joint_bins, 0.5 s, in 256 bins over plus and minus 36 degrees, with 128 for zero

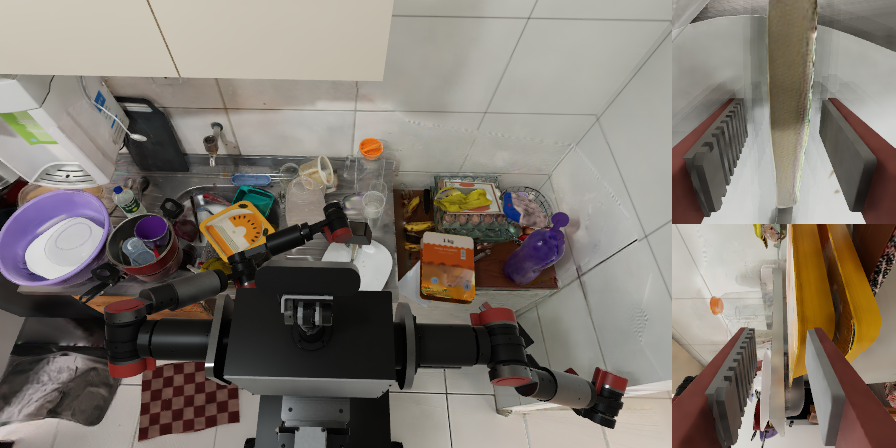R joints 83 -31 -143 -49 35 -81 114, 212 -526 87, 85 52 -1, -1 1 -100, 24. L joints -129 -122 154 -57 -21 86 -62, 404 -98 143, 12 -24 -96, -18 -96 22, 36. Camera -166 -41 1321, 48 0 -88, 2 -100 1

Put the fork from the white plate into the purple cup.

128 128 128 128 128 128 128 85 129 126 127 131 130 127 127 102
